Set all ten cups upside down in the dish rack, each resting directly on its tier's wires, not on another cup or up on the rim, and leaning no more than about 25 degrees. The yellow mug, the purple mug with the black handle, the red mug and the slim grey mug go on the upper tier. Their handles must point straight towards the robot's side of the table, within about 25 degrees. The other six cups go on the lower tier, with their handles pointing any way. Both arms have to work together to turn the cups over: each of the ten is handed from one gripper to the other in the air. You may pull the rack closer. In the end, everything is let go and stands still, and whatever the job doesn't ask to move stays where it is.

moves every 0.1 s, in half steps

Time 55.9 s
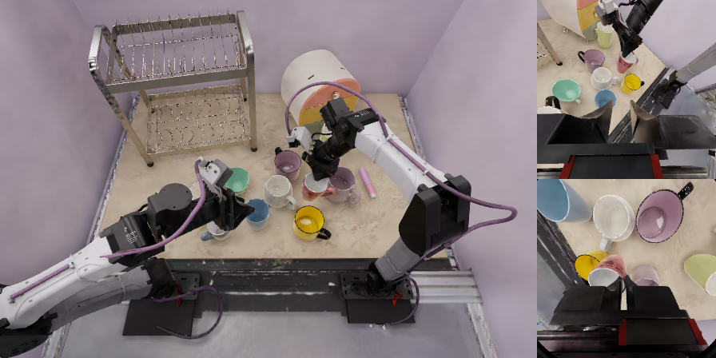C561 R536677352454589504533513594006 L489651319576531558565468432034

R462380500486526553494 L506472534496464458540
R448390503482524558494 L504470533496464455540
R431406507478522560494 L502468534495464454540
R422416515475520560494 L498468534496464451517
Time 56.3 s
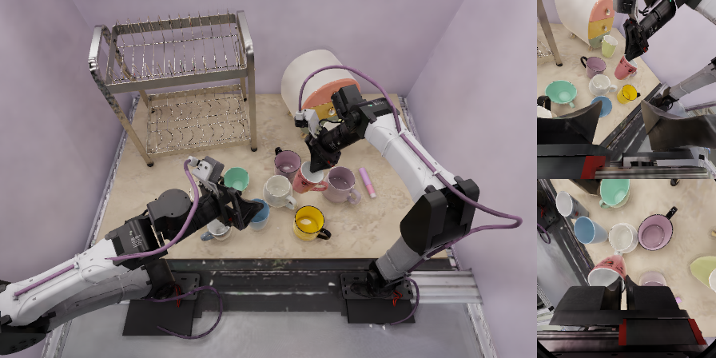C561 R532667353439579504540526588006 L490649321572522565567457440078

R411428526474520561494 L496466535495462449512
R406434538475520562494 L495466534495464449500
R402432543477520563494 L492466533495464449500
R399426543479518565494 L488466533495464449500
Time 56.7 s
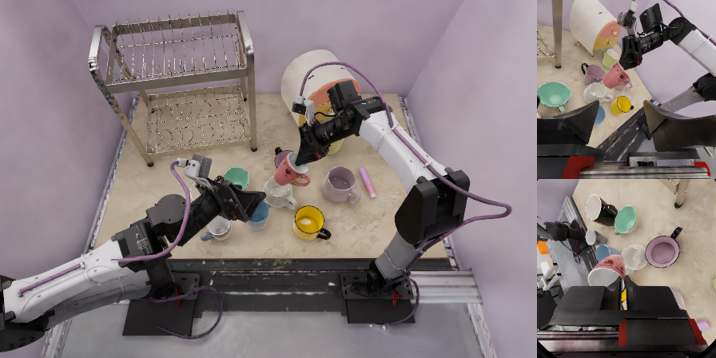C561 R520663358422563503543549576006 L490644326565509576565441452089

R402426539479518565494 L484470531493464450500
R402432532474514565494 L483472529493464450500
R410430525473514563494 L480474529493466450500
R415422526476512564494 L477478528493466450500
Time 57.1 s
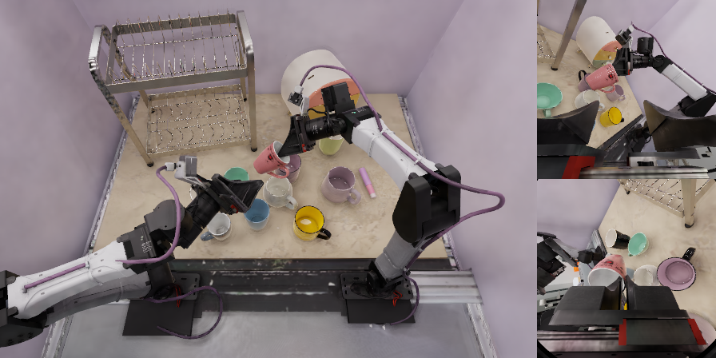C561 R508660362411544506538569561006 L489640328555498584557427461089

R427412519479512565494 L474480527492466449500
R434404515480512564494 L473482526492466449500
R445398503483512564494 L472484524492468449500
R453388496486512565494 L470484523491468451500
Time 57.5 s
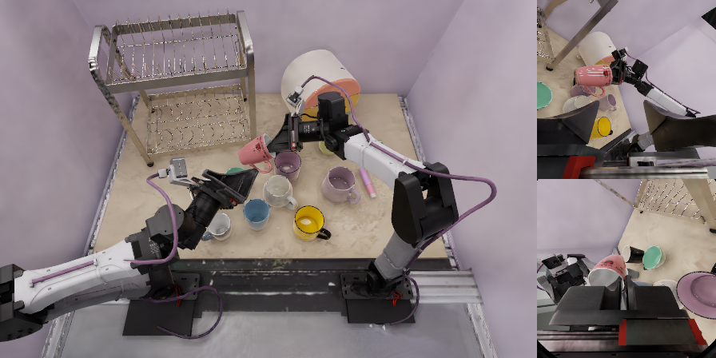C561 R499658364404525511527587542006 L487637332542491590545416470089

R464382482489512563494 L466486521491468451500
R471376476492514564494 L465486519490468450500
R481376472495516561494 L465492516491470451500
R491378473500518558494 L467498515492472456500
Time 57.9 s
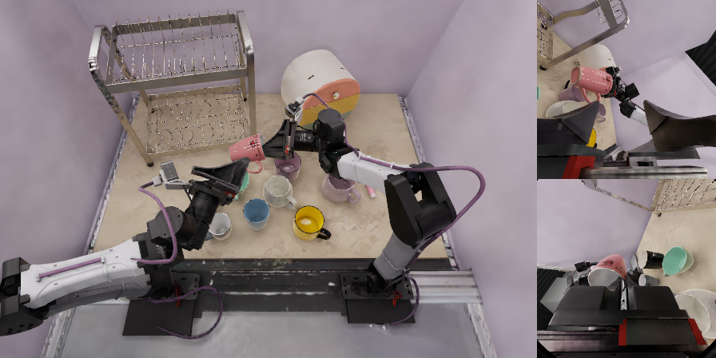C561 R494656360401507515510596524006 L484633334528486595530407478089

R500378477506518552494 L468502513493476462500
R506382487514516543494 L475506508495482473500
R509388488518516538494 L478510506495486477500
R511396487519516535494 L482510504496488482500
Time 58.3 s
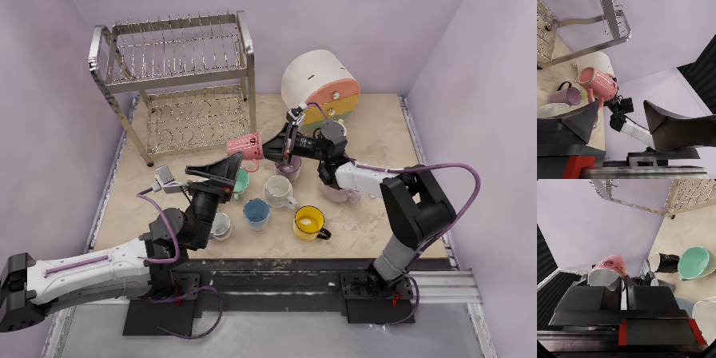C561 R493651357402495521499598518006 L481631336519484597520404481089

R510406482516516535494 L483514503494488483500
R509410480514514534494 L485516502494488483500
R510410482514516534494 L485518502494488483500
R513408487515516533494 L487518501493488485500
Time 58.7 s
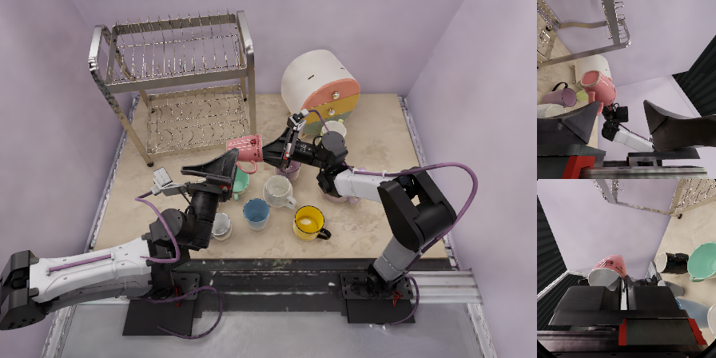C561 R492650355404490525493599513006 L480630336514484598513402482089

R514410492519514528494 L489520502494492490500
R516412495522512524494 L491522501496494493500
R515416498524510520494 L493520500495496496500
R514420496523508519494 L495522499
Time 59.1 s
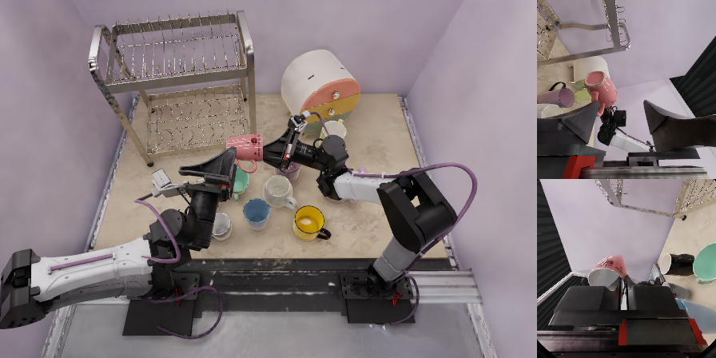C561 R492649354405487527490599512006 L479630337511484598510402483089

R514424496523508519494 L495524499
R514424496522508517494 L497522499
R514430496521508515494 L497516499
R510446496517506513494 L499506498
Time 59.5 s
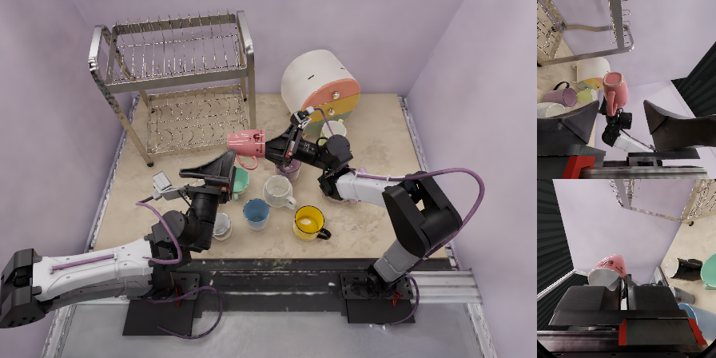C561 R494641353406479528485597520006 L479633337510486599510402485089

R505470501511504507494
R500494507
R498506508
R498506508
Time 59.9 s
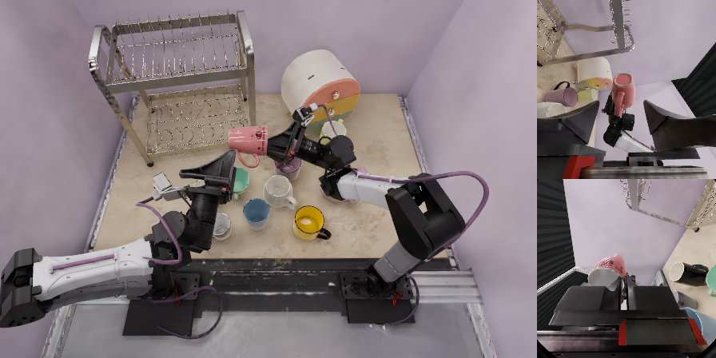C561 R494638353407476528482595524006 L479633336510486599510402485089

R497506507
R497506507
R496506505
R497506507
R496508505
R496510505
R498510504
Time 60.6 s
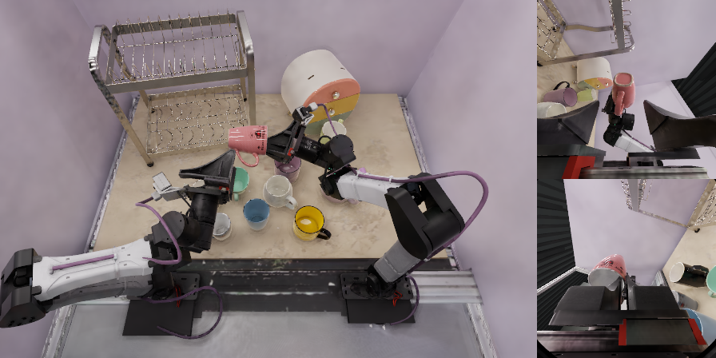C561 R494638353407476528482596524006 L479633336510486599509402485089

R498508504
R498504501
hold
hold
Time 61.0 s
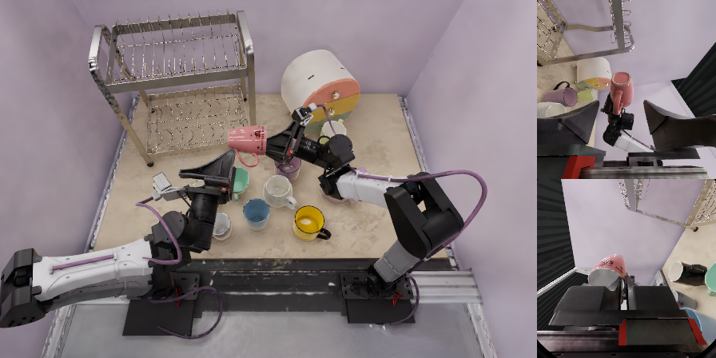C561 R494639354407477528483596522006 L479633336510486599509402485089

hold
L504502526513502502500
L508502551523504503500
L511492575523506503500
L521476581517508501500
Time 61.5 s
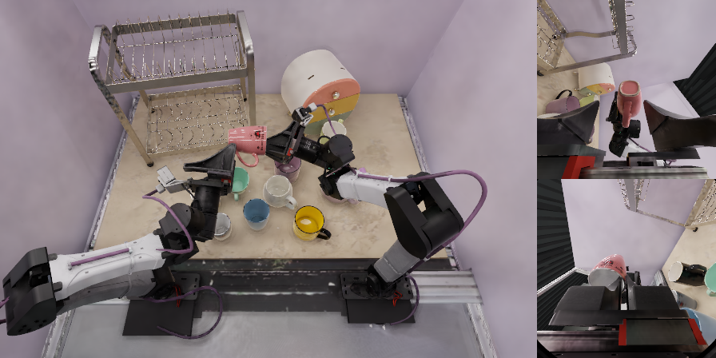C561 R494639354407477529483596522006 L478637345508483598514403482089

L525454560514514496500
R500498493 L524438546514512492500
R499494487503494501494 L519448528511510491500
R500494488503494501494 L516462514509508492500
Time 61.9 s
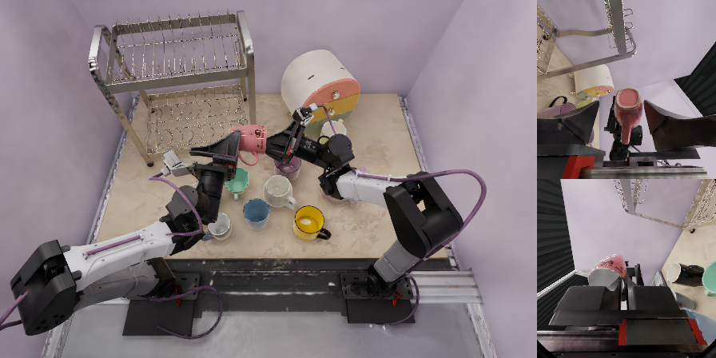C561 R494640355407477530484596522006 L480635353511480597514403479089

R499494491 L509466504506506491500
R500494493 L504464502506504491500
R501494495 L502464503506502491500
R501494497 L500464504507502493500
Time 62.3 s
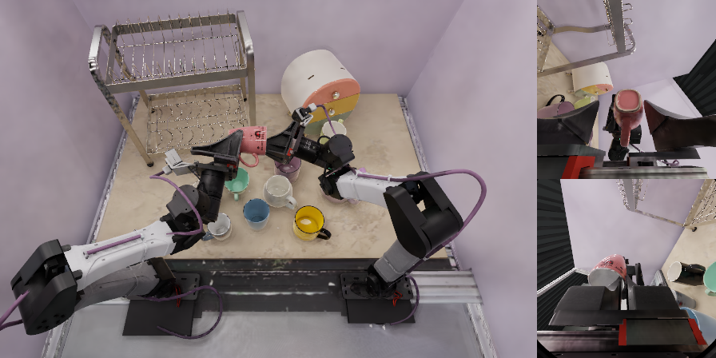C561 R494640354407477528483596522006 L481635353513480597513403478089

R500496500 L500468504507500493460
L499480503504500495460
L500490500502500496460
L500498500500500500460
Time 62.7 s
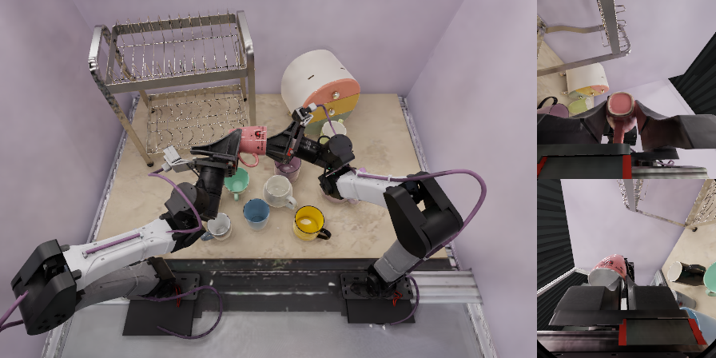C561 R494639354407477528483596523006 L481631353513477597510403476053

L500498500500500500460
L500498500500500500460
R500498500500502500528
R500498500500500500528
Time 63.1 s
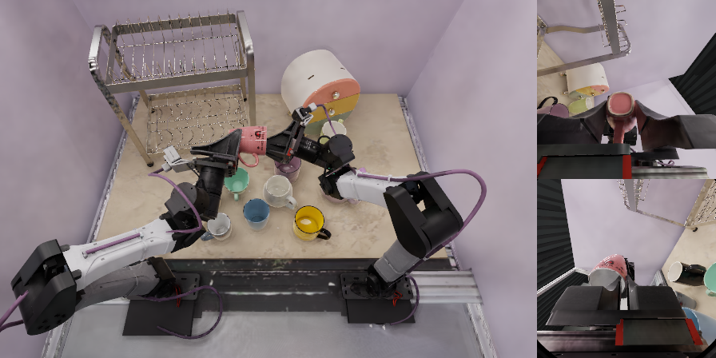C561 R494639354407476528482596523020 L482631353513478597511403476053

R500498500500502500525
R501508502 L499492498
R501512502495502496500 L496488498504500495490
R501512502495502496500 L496488498
R501512502495502496500 L496488498
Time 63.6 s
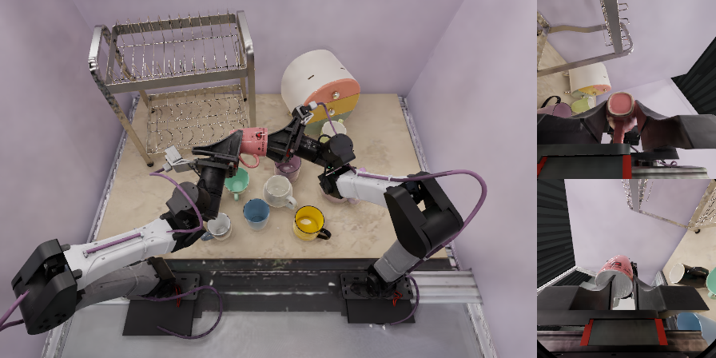C561 R494637354407475528482595525033 L482632353513479597512403477053

R518516503 L492488498
R536518501 L485486498
R563524504 L467484496
R585528502 L452484494
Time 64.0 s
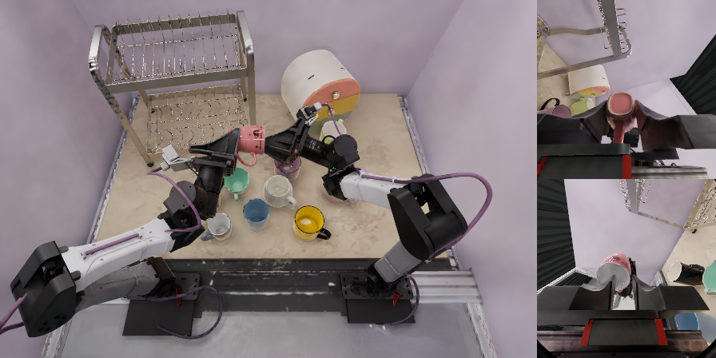C561 R499639355408476530483596523033 L479630354512477597511404476053

R585532505499498491500 L446476500502498503490
R569536502501496483500 L451478509501498509490
R546544502503496470500 L463478525497496523490
R532558506502496461500 L472464536498494527490
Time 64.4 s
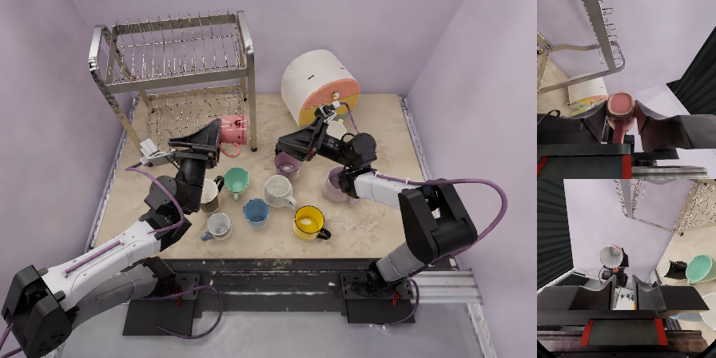C561 R509641357407481532489596525033 L469624356507475596514405474053

R518572515500498453500 L475446539501494532490
R512580523498500450500 L476438541500492535490
R507566524497500457500 L486460534499494533490
R507562524499500456500 L490468541496494535490
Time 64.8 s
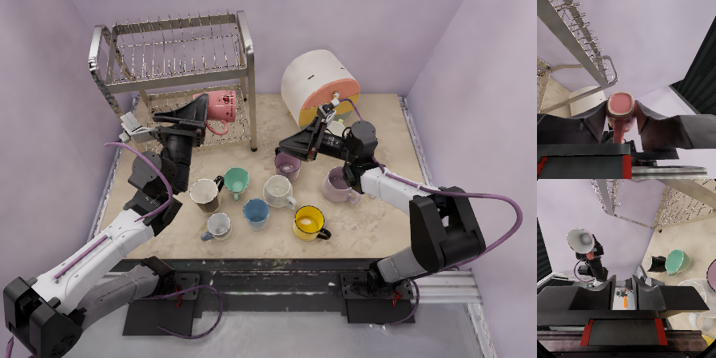C561 R510648360406500533509597525033 L463611362505471596526408471053

R509560523499500456500 L489472544493492539490
R509554523500500458500 L486470546495490538490
R509554523500500458500 L481456546497490537490
R508556521499502456500 L481454546498490539490
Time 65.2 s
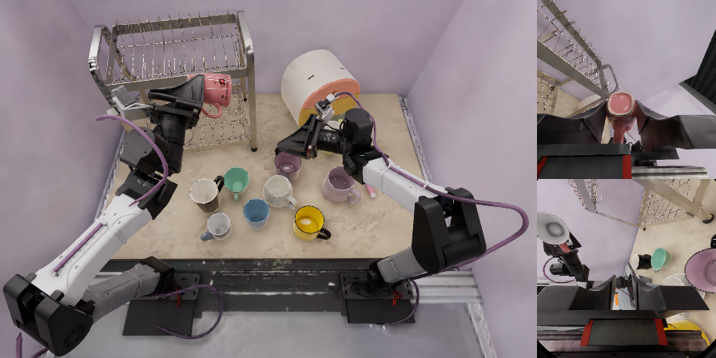C561 R510652363407515534524594525033 L461605368504472596539412473053

R507554519499500456500 L483458548497490537490
R505558520498500454500 L480458552496488540490
R502564518495498454500 L479460555496488543490
R499568514492498456500 L478462553496488540490
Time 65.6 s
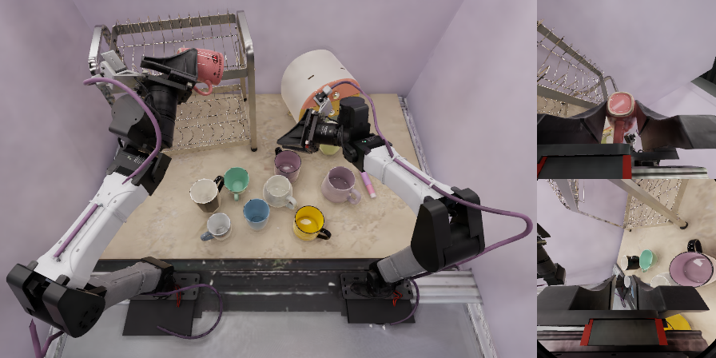C561 R511654367413532537543586528033 L456594378502472596556421476053

R501574513490498452500 L478462556494488541490
R504572514489500451500 L478466560494488544490
R503564512492498456500 L481470556492488540490
R505564511491498454500 L479476562491488543490
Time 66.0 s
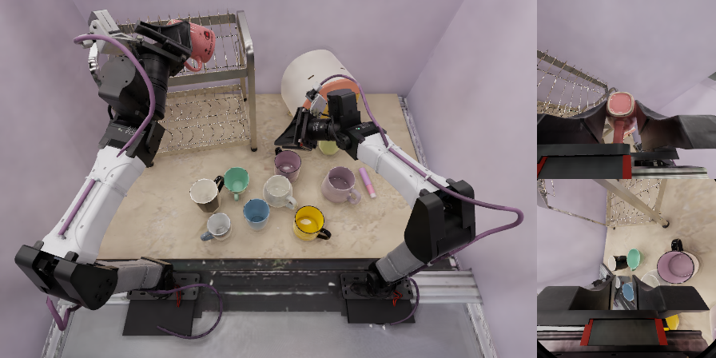C561 R510659369422549538560575526033 L452585387501472596570431480053

R505566509490498450500 L477484566490486546490
R502560508490498457500 L479490557490488541490
R503560505491498454500 L477498566489488544490
R507566503490500450500 L478504572486488546490
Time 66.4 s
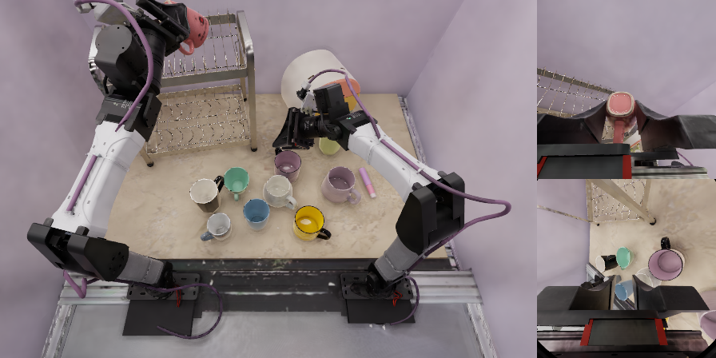C561 R509663371433564538574563526033 L449582397500475597582444486053

R508558505490500457500 L483502557489490540490
R505562504491500454500 L482514563486488542490
R507568500490500450500 L482526567481488546490
R508558502491500459500 L485518552488490538490
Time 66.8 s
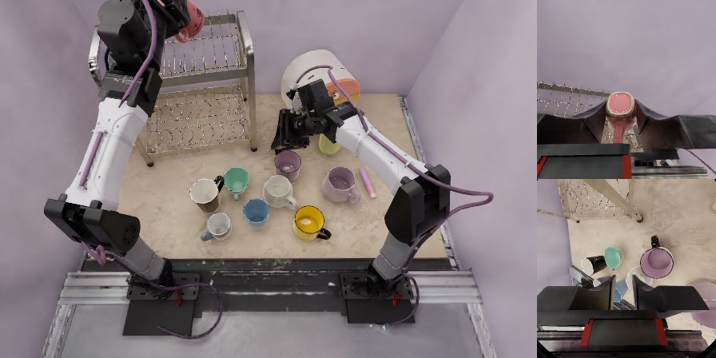C561 R508667372447576538585547525033 L447581408500479598591459492053

R505564497492500453500 L485534556483490541490
R511568495492502449500 L485550556478490544490
R506570499493502443500 L492550559474490546490
R504574495493502446500 L493558554473492544490
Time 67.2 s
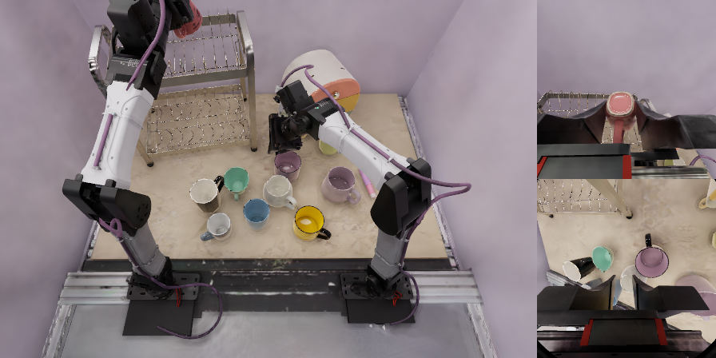C561 R506672371464585539593528524033 L446586418500487599597476497053

R513572494491502451500 L495566538472492538490
R520564495493504458500 L497562523473492533490
R521554499494504464500 L500550512479494527490
R515548498493502469500 L501536506483494522490
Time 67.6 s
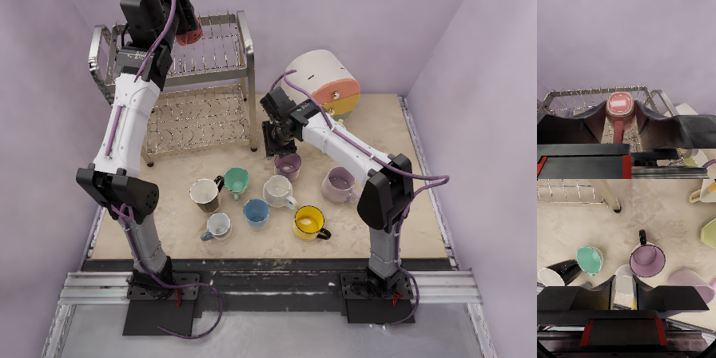C561 R506678371480590539597512523033 L446595423500500600599490500053

R512544497493502474500 L499528503487494517490
R510542496493502476500 L501522502489494516490
R510542496492500479500 L503522501489494513490
R508540498493500481500 L504522502491494512490
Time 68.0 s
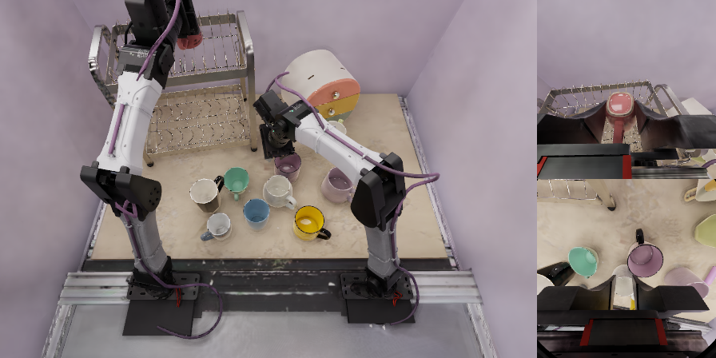C561 R507680371487591539597504523033 L446598423499505600600495501053

R508540498493500481500 L504522502491494512490
R507538496492502484500 L502518503493494511490
R507534496492500486500 L500510500495494510490
R507532496493500488500 L499504498498494508490
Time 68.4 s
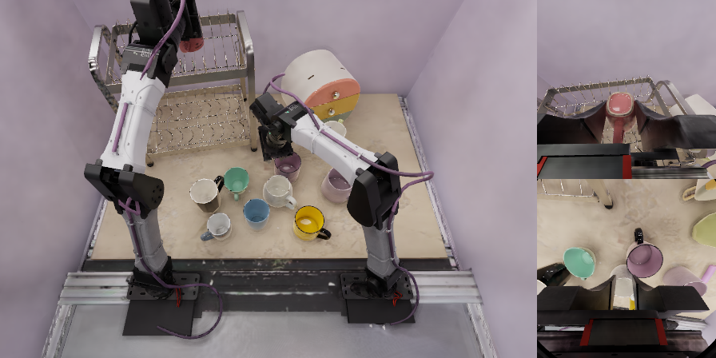C561 R507681370491592539597500523033 L447601424499508600600498501053

R508530498492500491500 L498500497499494505490
R506530499493500493500 L498498497500494504490
R506530499493500493500 L498496497500494504490
R505526497493500493500 L498498497
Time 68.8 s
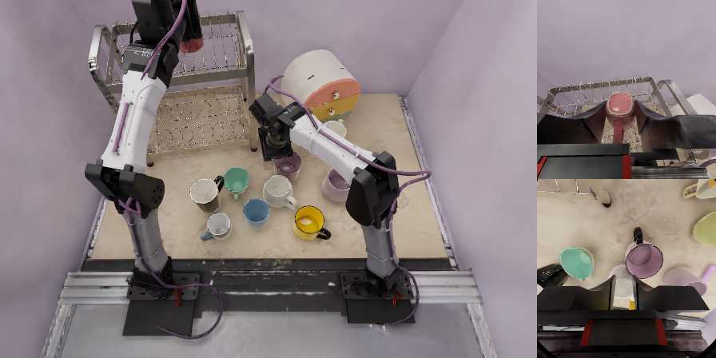C561 R507683370493592538597498523033 L447601424497509600600499503053

R505518497494500494500 L499498498
R503506498
hold
R499494503
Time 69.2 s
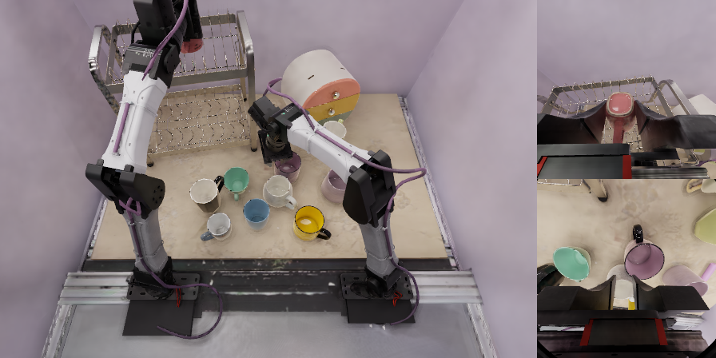C561 R508685370495593535597497523033 L446601424496509600600501504053

R499496503
R499496503
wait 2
R501520509500502500500 L501510497498502501490
R503540517500506500500 L500524496
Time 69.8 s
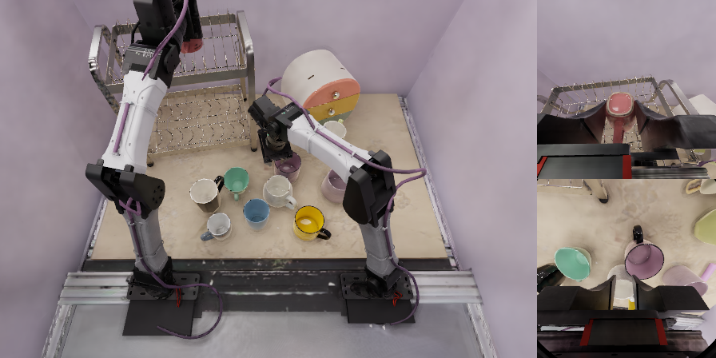C561 R507685370494593536597497523033 L447602424495509599600501504053

R502562522 L498534497
R501580521 L496530490497502502490
R505576516 L494498483
R507558515 L494490478
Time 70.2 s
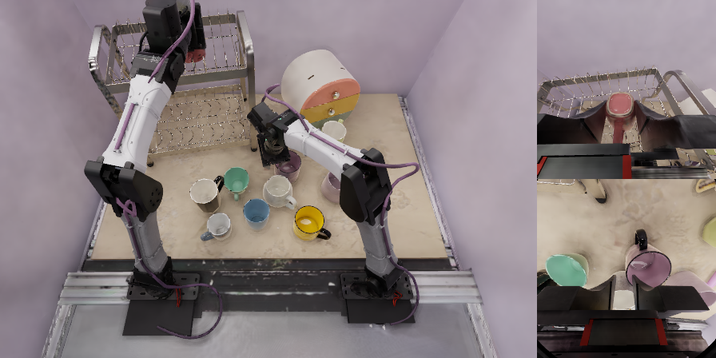C561 R506692371495593535597497522033 L447609425495513599600502504053

R506534513 L495494480
R506522510 L494500483500500500490
R509520506 L495498484
R511520503 L496500486
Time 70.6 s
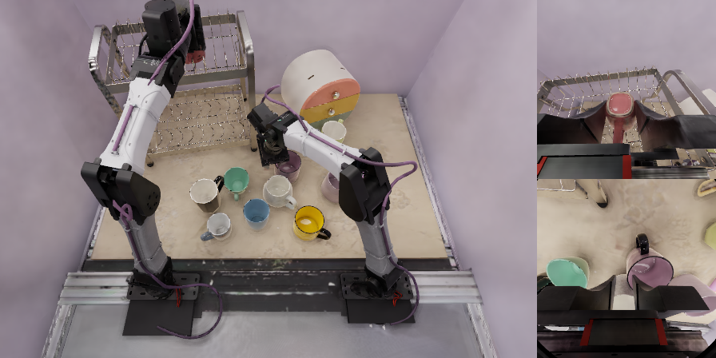C561 R506694373494593537598497522033 L447609424496512599600502504053

R513522502 L493500485
R513522502 L493500485
R512518500499502498466 L493500485498502501517
R505510501500500500466 L494498487498502501517
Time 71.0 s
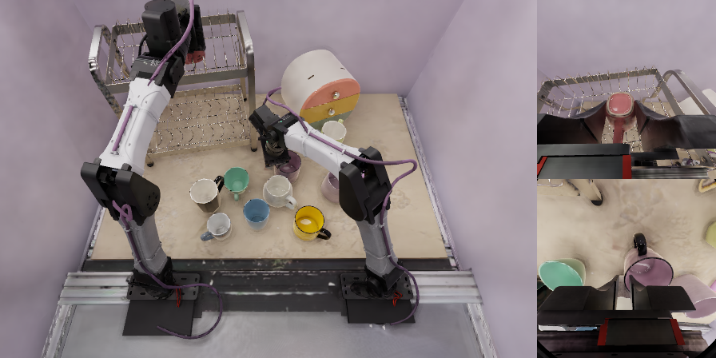C561 R507696373495593536598497521013 L447609424496511599600502504060

R501504502500500500479 L497500488498502501517
L499502491
L502514499
L502520503
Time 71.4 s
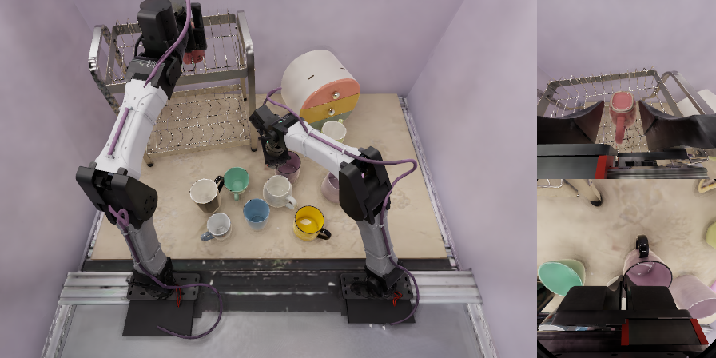C561 R507696373495593536598497521004 L446607422496510599600502504069

L503520505
R499484498 L503504489
R499468498 L502490473
R512434512504498502496 L504460441
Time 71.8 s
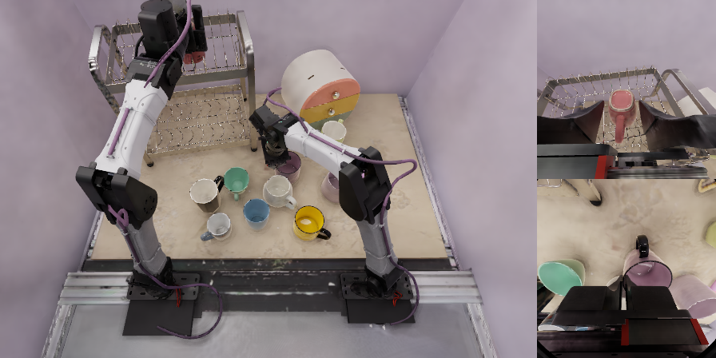C561 R508696373496593536598496521004 L446608421496511599600502504069

R522400524507494503496 L502432412
R523378533516490507496 L504428395494502494487
R518366533524486509496 L507436388490504487487
R508394516520486506496 L500460420490502487491
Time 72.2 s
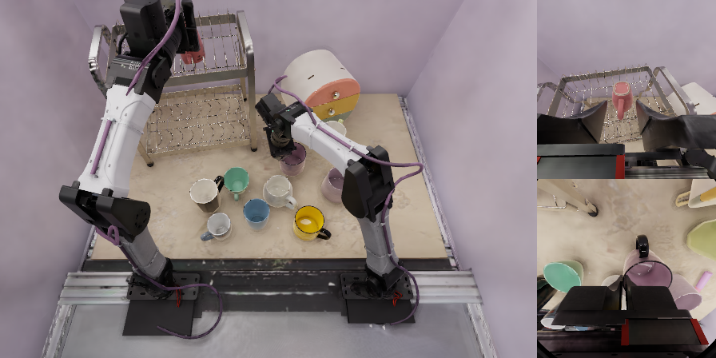C561 R511690377496593537598496521004 L447599409499512599600502501057

R500384504526482508496 L507492428482504478500
R494370506536478509496 L517518429473508472500
R490358506548474510496 L528536422465514465500
R483358503556472511496 L532536410461516458500
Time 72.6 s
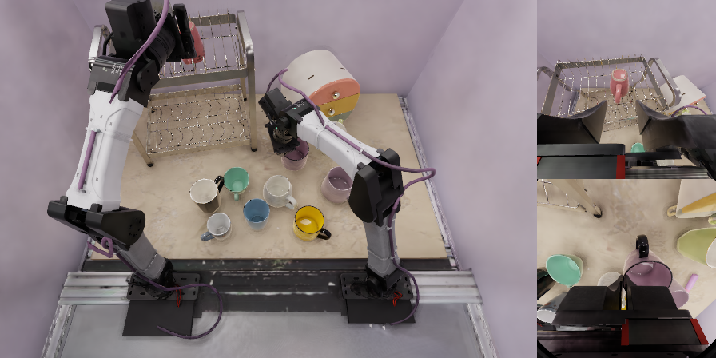C561 R513682377492589544595494530004 L448599398504523597600492498057

R478372502562472506496 L535536408460518457500
R466382502567470506496 L537538407459518455500
R458392500570470507496 L540546412456516454500
R459390502573470509496 L536552417454516455500
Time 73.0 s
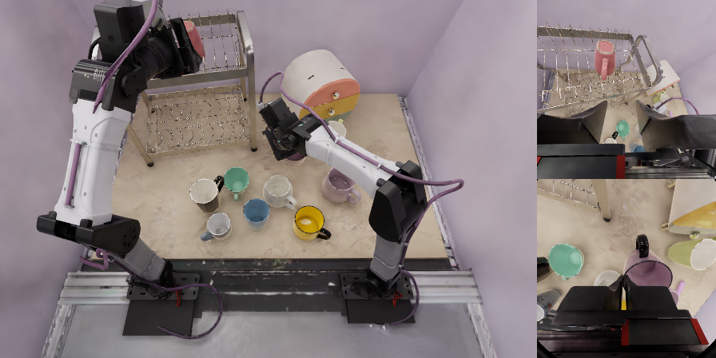C561 R511677373485580558590486542004 L454604385519537591596472491057

R457384503577472511496 L537562423451514455500
R454378502579474515496 L540570427448514457500
R452376499580474517496 L543572429446514458500
R450376495581476518496 L544568431446516458500
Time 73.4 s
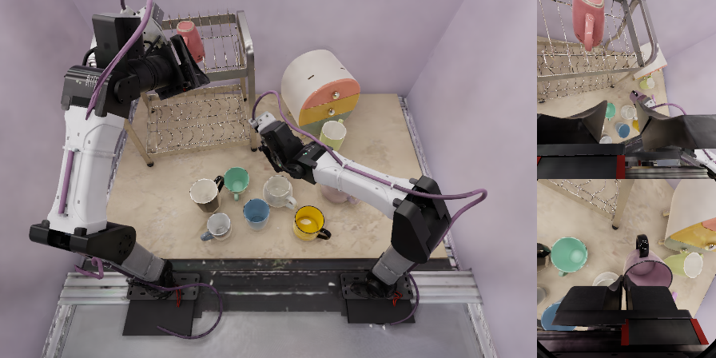C561 R508675367476565572582474551004 L459612375534550579588454491057

R452378490581476518496 L544566431446516458500
R451376485582478520496 L544562431448514457500
R453372480582478523496 L544558431449514459500
R455366476581478525496 L545552432449514459500
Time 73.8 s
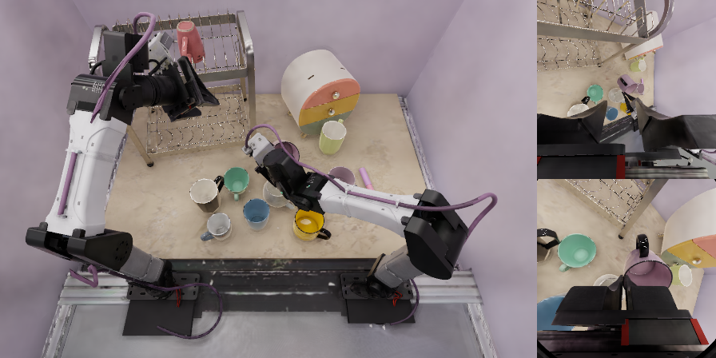C561 R504676361465547581572459556004 L465622366549559564578438497057

R458364469580478528496 L545546435449516459500
R459360464580480531496 L545546435449516459500
R461360456580480531496 L545548435447516460500
R464360452578480532496 L545544435447516460500
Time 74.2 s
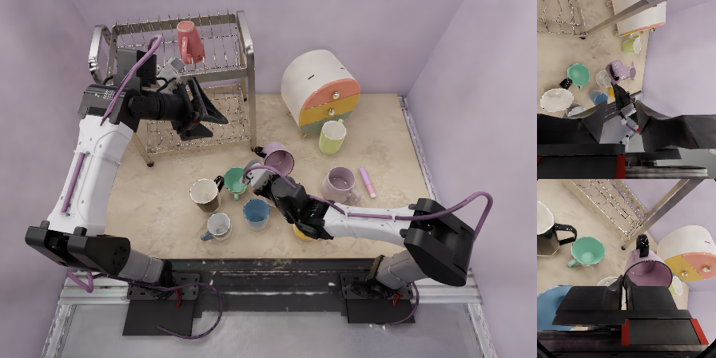C561 R501675354454529584565447554004 L470629359562562548568427505057

R470360448575480534496 L541534440451514462500
R475358452569482536496 L536526448455512464500
R480362456561486535496 L531518455462510469500
R484370463554488535496 L526508466469508472500
